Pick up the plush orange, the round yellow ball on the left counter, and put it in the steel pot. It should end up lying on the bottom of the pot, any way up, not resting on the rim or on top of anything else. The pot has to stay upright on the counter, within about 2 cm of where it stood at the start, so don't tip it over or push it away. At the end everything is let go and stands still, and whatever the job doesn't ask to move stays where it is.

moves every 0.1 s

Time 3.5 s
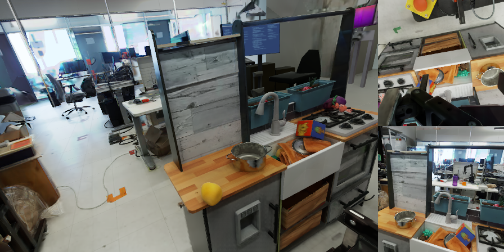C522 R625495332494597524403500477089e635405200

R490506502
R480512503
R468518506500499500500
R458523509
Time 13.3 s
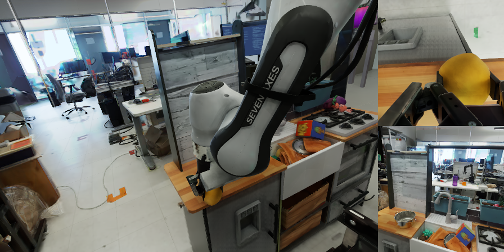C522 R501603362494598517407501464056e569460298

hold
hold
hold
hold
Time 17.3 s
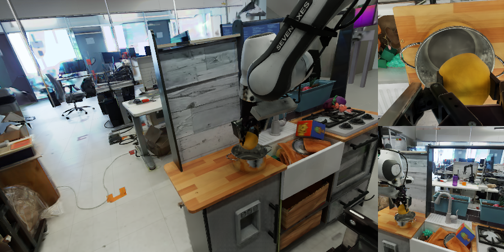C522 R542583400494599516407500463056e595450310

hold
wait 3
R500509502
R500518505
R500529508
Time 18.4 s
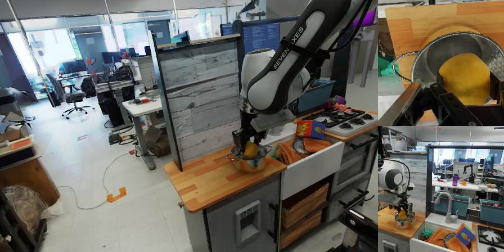C522 R542594401494599514407499463056e595459313

R498516510
R498514509
R498513508
R498512507
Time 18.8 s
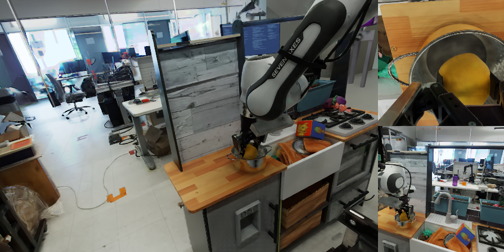C522 R542597402494599514407499464056e595463314

R498511507
R498511506
R498511506
R498508505
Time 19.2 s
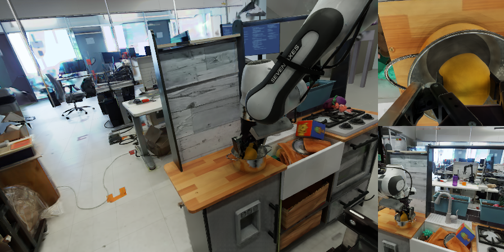C522 R542600403493599514407499464056e594466314

R498506504
R498503504
R498501503
R498501503
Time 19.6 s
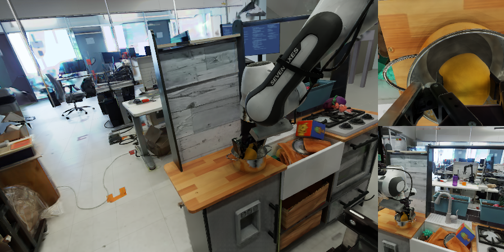C522 R542601403493599515407499464056e594468314

R498501502
R499501502
hold
hold
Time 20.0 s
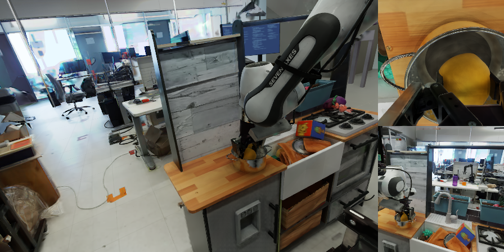C522 R541602403494599515407500463056e593468314

hold
hold
hold
hold
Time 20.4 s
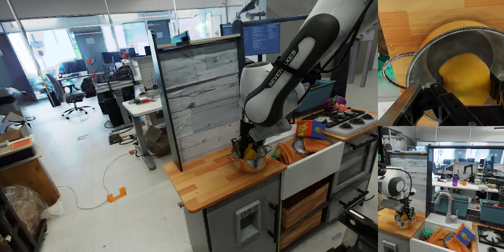C522 R541602404495599516407501463056e593468314

hold
hold
R499500500500501501518
R499500500500501501518
R499500500500501501518
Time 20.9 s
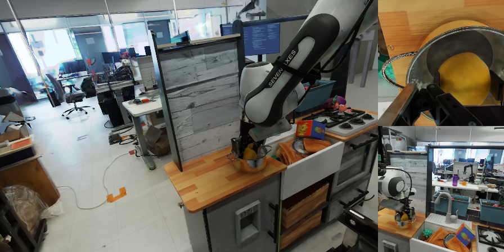C522 R541602404494599516407500463067e593468314

R499500500500500501511
hold
hold
hold
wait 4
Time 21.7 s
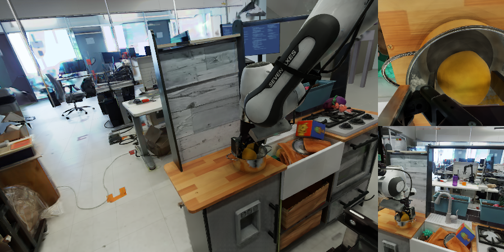C522 R541602404494599516407500464074e593468314

hold
R501486497
R502473494
R504453491
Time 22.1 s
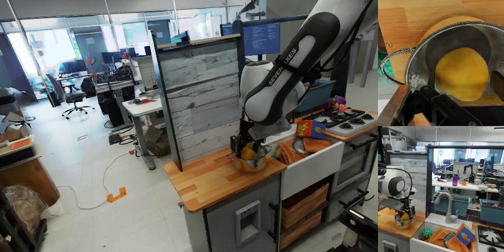C522 R540600405493598516407499464074e594466314

R507435485
R509426481
R512425476
R514446475497500497500
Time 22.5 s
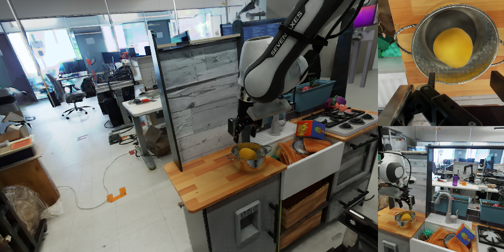C522 R539582406491598519407498463074e595454312

R515467475496501497500
R513485477496501497500
R511495481497501497500
R510498484497501497500
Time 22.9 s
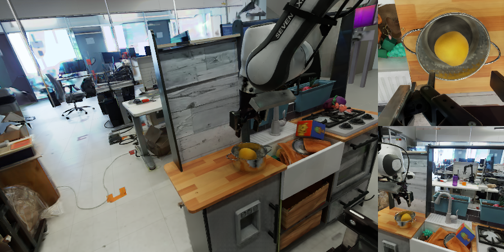C522 R541577402492598518407499463074e597447309

R508496488498501498500
R507494491
R506493495
R505494497
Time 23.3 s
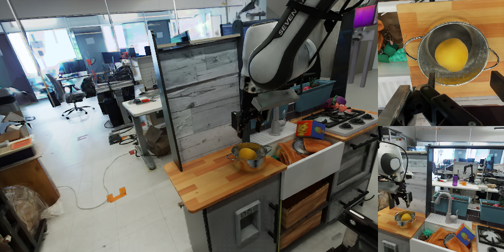C522 R542576400493598516407499463074e597445309

R503497499
hold
R500502501
R499503502
